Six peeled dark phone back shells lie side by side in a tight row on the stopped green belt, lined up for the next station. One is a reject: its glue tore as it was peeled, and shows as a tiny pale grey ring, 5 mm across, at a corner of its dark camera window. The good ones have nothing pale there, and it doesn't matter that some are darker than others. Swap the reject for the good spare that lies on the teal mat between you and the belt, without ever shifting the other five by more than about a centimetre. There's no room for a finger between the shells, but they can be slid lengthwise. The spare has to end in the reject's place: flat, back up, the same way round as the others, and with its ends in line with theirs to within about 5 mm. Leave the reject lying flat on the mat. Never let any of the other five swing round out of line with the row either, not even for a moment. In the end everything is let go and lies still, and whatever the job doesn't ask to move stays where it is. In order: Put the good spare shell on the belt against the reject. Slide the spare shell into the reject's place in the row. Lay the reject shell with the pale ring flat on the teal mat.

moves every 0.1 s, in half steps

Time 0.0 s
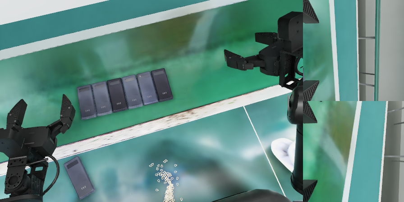C569 R559657356458560568586502552108e588647238 L425658315490528596599495512108e452648170

L503506482485496496500
L505512466472492490500
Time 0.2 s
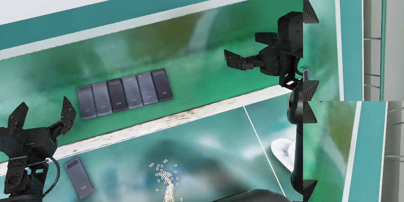C569 R559657356458560568586502552108e588647238 L425661313489536593599494515108e452648170

L507502460470492490492e477500508
L504502462468492489492e471506523
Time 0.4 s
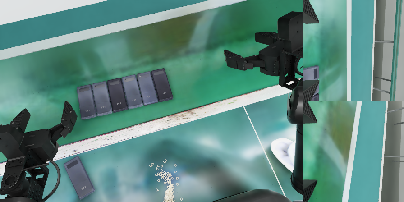C569 R559657356458560568586502552108e588647238 L426663308488548587598491518106e451649172

L500502461467492493490
L502498463469492492493
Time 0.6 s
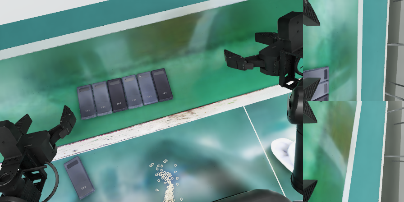C569 R559657356458560568586502552108e588647238 L427664304488560579597490522100e450650178

L503498466470490490492
L501498467470490490494e432502567
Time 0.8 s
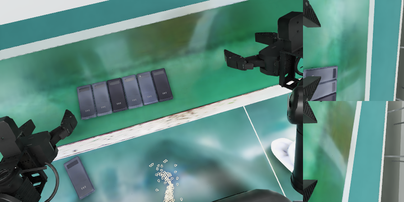C569 R559657356458560568586502552108e588647238 L429664301488567573596489526096e451652185

L495502465469490492492
L491514448458488489494e364474528
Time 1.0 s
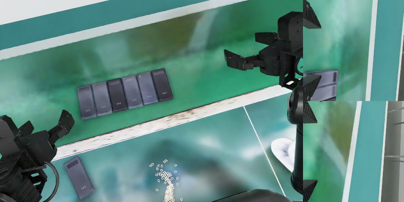C569 R559657356458560568586502552108e588647238 L428665299484569570594489532092e451652186

L516510440447492482493e289446515
L504510439435498480495e182398505
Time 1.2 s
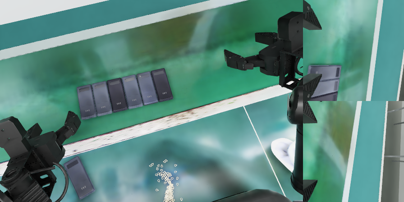C569 R559657356458560568586502552108e588647238 L433664299486570570594487533088e448651186

L488522420421496479492e136348505
L483546388405488474494e150308515
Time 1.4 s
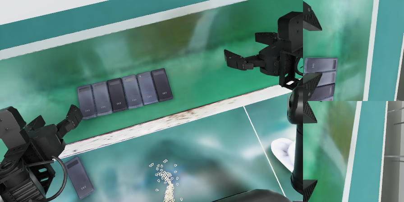C569 R559657356458560568586502552108e588647238 L436659301492573568594484529085e429646186

L479574354396480478492e207298512
L461582359408478488494e288324509
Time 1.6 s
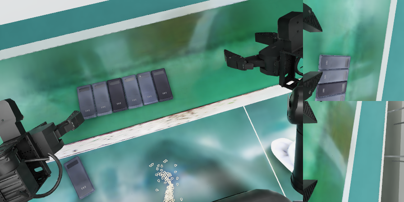C569 R559657356458560568586502552108e588647238 L437663292497587548592484535081e408633187

L466574364422480496500e369364502
L490538423463490500500
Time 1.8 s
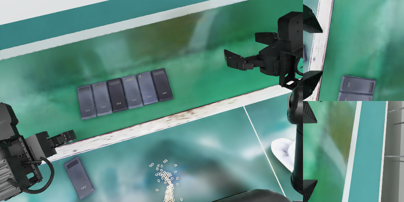C569 R559657356458560568586502552108e588647238 L434670280495596527589492544078e395621187

L531518448481496495495
L534516443481496495500e471454500
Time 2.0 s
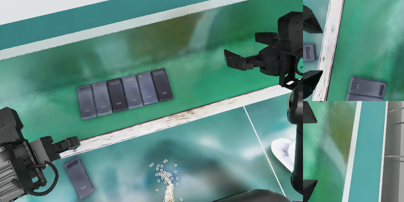C569 R559657356458560568586502552108e588647238 L437672275497598520588493547076e394618187

L538518436479498494500
L525510459488498497500
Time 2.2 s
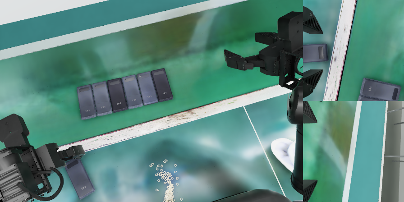C569 R559657356458560568586502552108e588647238 L440673269499599514588495548074e391614187

L527510462488498497495e486474507
L534514451483496495495e480466513
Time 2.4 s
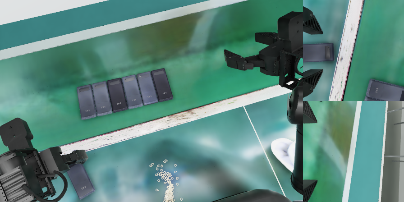C569 R559657356458560568586502552108e588647238 L443674265500600509587496550072e390612188

L537514448481498495500
L529510462486498496500
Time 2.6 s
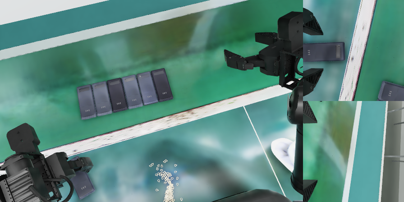C569 R559657356458560568586502552108e588647238 L446676260502600503586497551070e389610189

L520512470490498497500
L517516474492498498500
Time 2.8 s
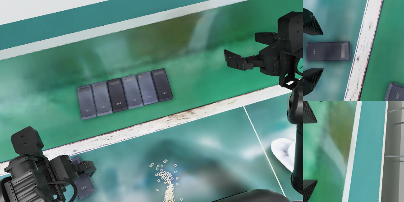C569 R559657356458560568586502552108e588647238 L448677257502600500586498552070e389610189

L514516477492498498500
L513514483494500498500e493486511
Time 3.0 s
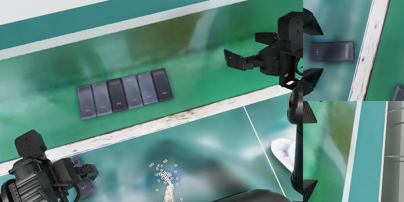C569 R559657356458560568586502552108e588647238 L450679255503600497585499552070e389610190

L510510486494500498500e491484512
L508508488
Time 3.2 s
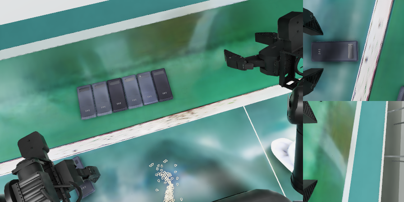C569 R559657356458560568586502552108e588647238 L451680254504600495585499552070e388609191

L509508490496500499500
L509508490497498497500
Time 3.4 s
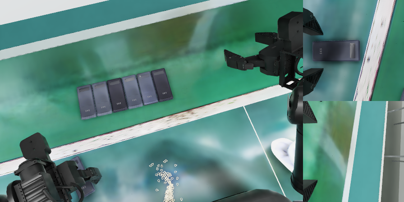C569 R559657356458560568586502552108e588647238 L452680253504600494585499552070e388609191

L508508488e494488507
L505506491496500499500e491484510
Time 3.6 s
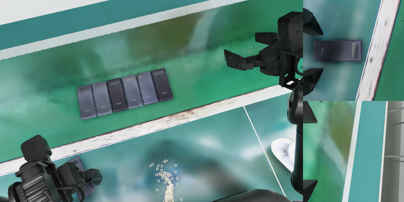C569 R559657356458560568586502552108e588647238 L452681252505600493585499553070e388608191

L501502496
hold
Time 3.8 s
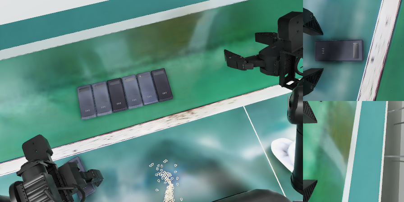C569 R559657356458560568586502552108e588647238 L452681252505600492585500553070e387607192

hold
hold
L501506498
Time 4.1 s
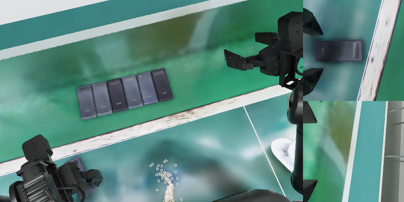C569 R559657356458560568586502552108e588647238 L452681252505600492585500553070e387607192

L501512498
L501510498
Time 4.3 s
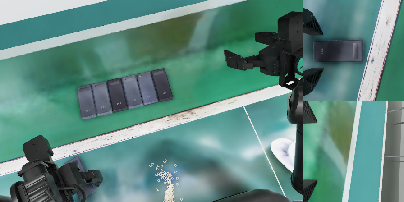C569 R559657356458560568586502552108e588647238 L452682252505600492585500553070e387608192

L501512496500498500500
L501514496
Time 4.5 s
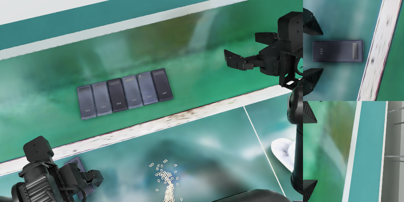C569 R559657356458560568586502552108e588647238 L452684251505600493585500553070e387608192

L501512496e494488507
L502512499e493488511
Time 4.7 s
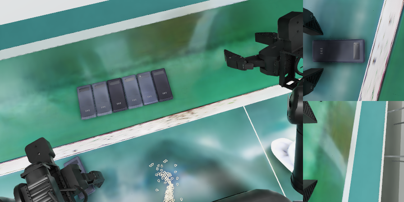C569 R559657356458560568586502552108e588647238 L453685251505600493585500553070e387607193

L499512498
L501510498
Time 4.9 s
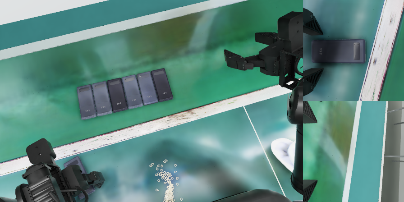C569 R559657356458560568586502552108e588647238 L453686251505600492585500553070e387606193

L500508500
L500508500
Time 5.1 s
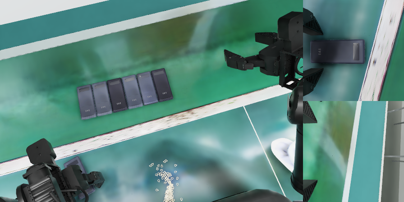C569 R559657356458560568586502552108e588647238 L453687251505600493585500553070e387607193

L500508500
L500508500
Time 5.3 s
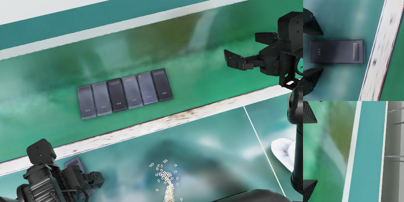C569 R559657356458560568586502552108e588647238 L453687251505600493585500553070e387607193

L500500500
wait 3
L500492500500500500482
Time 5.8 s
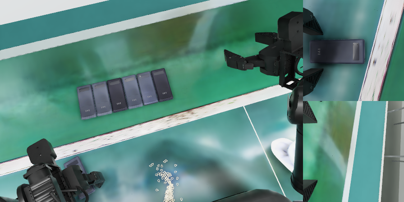C569 R559657356458560568586502552108e588647238 L453687251505600492585500553069e387607193

L500486500500500500482
L500488500500500500464
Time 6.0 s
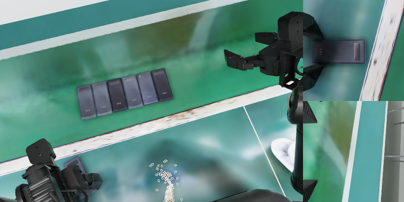C569 R559657356458560568586502552108e588647238 L453686251505600492585500553054e387606193

L499494502500500500472
L499498502500500500481
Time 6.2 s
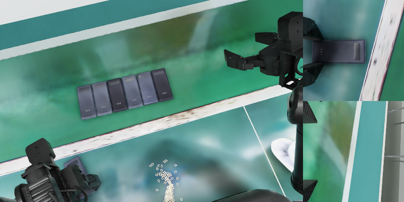C569 R559657356458560568586502552108e588647238 L453685251505600492585500553047e387606193

L499498502502500501484
L499500502502500501484
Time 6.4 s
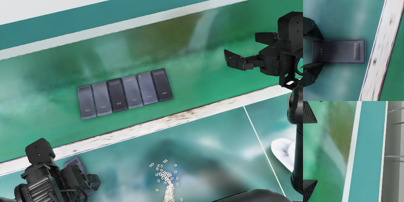C569 R559657356458560568586502552108e588647238 L453685251505600492585500553047e387606193

L500500500500500500484
L522478516500502500490
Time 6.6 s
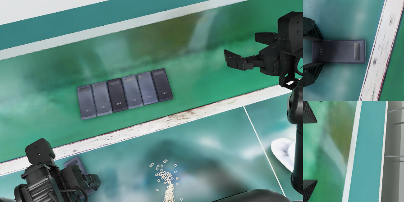C569 R559657356458560568586502552108e588647238 L453685251505600492585500553047e387607194

L545454533500504500490
L565464544501508498490
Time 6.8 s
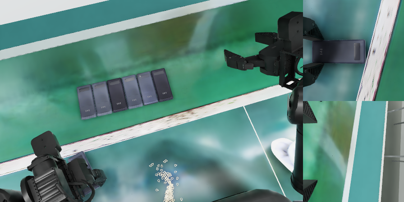C569 R559657356458560568586502552108e588647238 L459680254505599491585500552047e389610200

L563486544499512498490
L557498542498512499490
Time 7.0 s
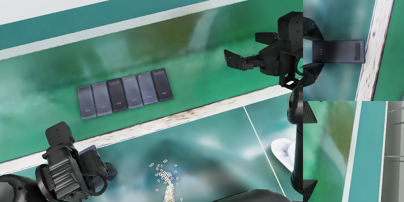C569 R559657356458560568586502552108e588647238 L465679259506599490588499548047e390611210

L535500530499506502490
L538500529499508502490
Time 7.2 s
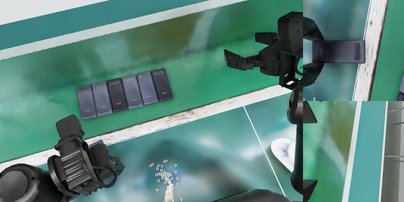C569 R559657356458560568586502552108e588647238 L469679262505599490589500546047e392611218

L549502534498510499490e526494580
L559500543498510499490
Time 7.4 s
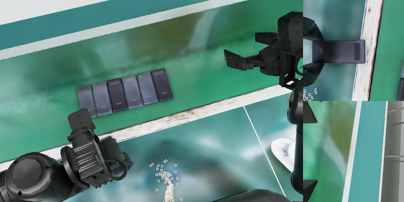C569 R559657356458560568586502552108e588647238 L475679265506599489590500543047e395611225

L535500530499506502490
L538500529498506499490
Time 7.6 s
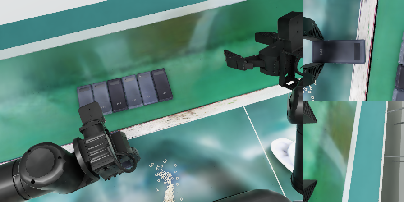C569 R559657356458560568586502552108e588647238 L479679268505599488591500541047e398611232

L549502534498508499490e536484568
L561500541498510499490e545480578
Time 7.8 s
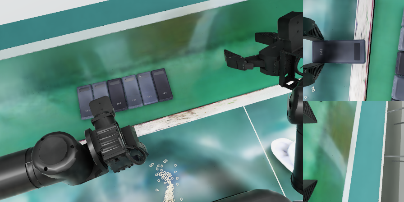C569 R559657356458560568586502552108e588647238 L485679271506599487593500538047e402610238

L533500530499508502490
L535502530500506500490
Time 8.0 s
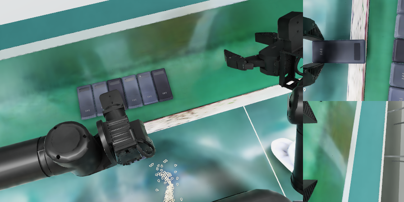C569 R559657356458560568586502552108e588647238 L489679275505599486593500536047e406609243

L549502534498508499490
L558500538498510499490e551470564
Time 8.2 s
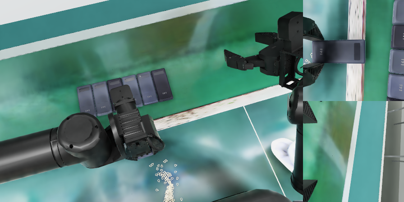C569 R559657356458560568586502552108e588647238 L495679277506599485595500532047e410609248

L537500531498506499490e535458553
L520502532501506502490
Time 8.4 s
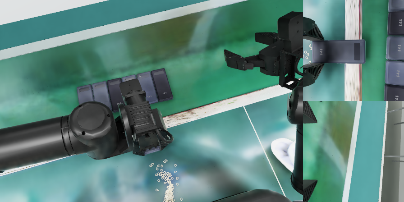C569 R559657356458560568586502552108e588647238 L498679281505599484595500530047e414605253

L517504527
L522502525500504500490
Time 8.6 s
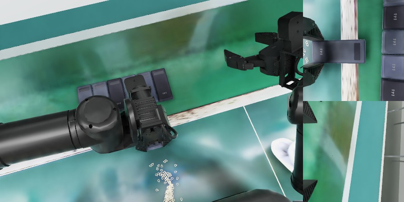C569 R559657356458560568586502552108e588647238 L500680283504599484596500529047e417604256

L517502521e520474524
L514502518500502500490e517470523
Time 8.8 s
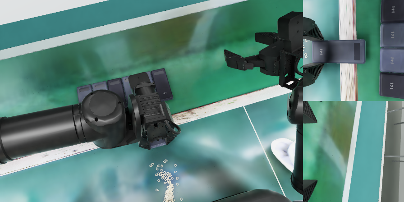C569 R559657356458560568586502552108e588647238 L503680285505599484596500528047e419602258

L505502518
L507502512500502500490
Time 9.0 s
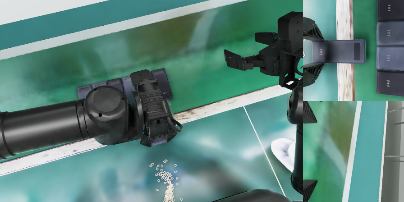C569 R559657356458560568586502552108e588647238 L503680286504599484596500527047e420601259

L510502511
L511502511498502499490
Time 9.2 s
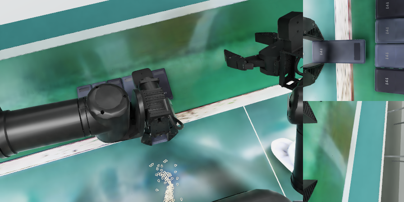C569 R559657356458560568586502552108e588647238 L504680287504598483596500527047e421601260

L510500511
L504500507
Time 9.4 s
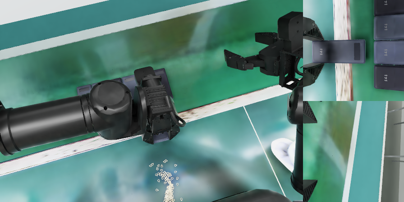C569 R559657356458560568586502552108e588647238 L505680288504598483596500527047e422601261

hold
Le499490504
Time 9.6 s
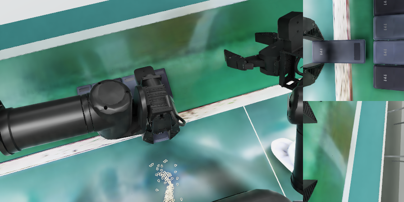C569 R559657356458560568586502552108e588647238 L505680288505598483596500527047e423600261

Le499490504
hold
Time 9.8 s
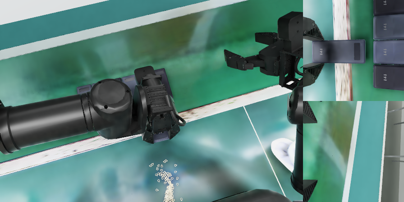C569 R559657356458560568586502552108e588647238 L505680289504598483596500526047e423600261

hold
hold
L498510506
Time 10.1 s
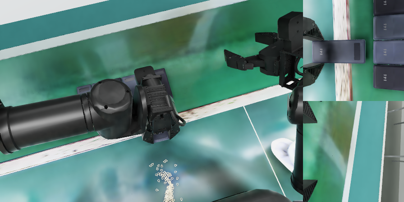C569 R559657356458560568586502552108e588647238 L505680289504598483596500526047e423600261

L497520510501502498490
L496518515
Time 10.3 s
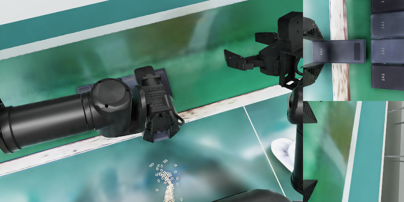C569 R559657356458560568586502552108e588647238 L505682290505598483597500526047e423600261

L494510515
L495504519502500501490
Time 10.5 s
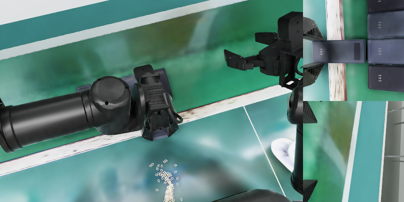C569 R559657356458560568586502552108e588647238 L504683291505598483597500526047e424600261

L494502523
L492502531504500501490
